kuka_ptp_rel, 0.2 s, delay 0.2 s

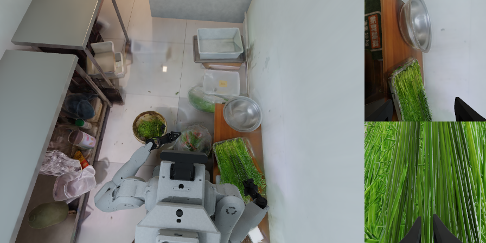R joints 50 6 -52 117 10 -7 70, 98 -477 120, 62 25 -74, 38 -93 0, 11. L joints -19 38 -17 -129 106 31 -16, 382 46 288, 47 -84 -28, -6 -34 94, 59. Camera 57 7 1490, 34 1 -94, 8 -100 1

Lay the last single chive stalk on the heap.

R: PTP_REL {A1 0.02, A2 0.05, A3 0.02, A4 0.08, A5 0.02, A6 0.00, A7 -0.01}
R: GRIP(9.2)
L: GRIP(59.8)
